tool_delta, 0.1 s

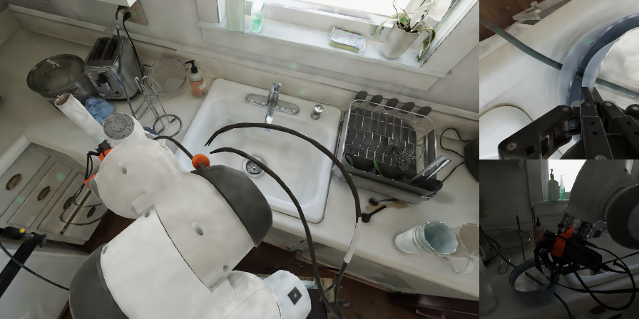R -364 744 398, -23 93 27, -61 -36 71, 4. Camera 815, 0 89 45, 100 0 0

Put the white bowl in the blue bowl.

R500499499500500500513
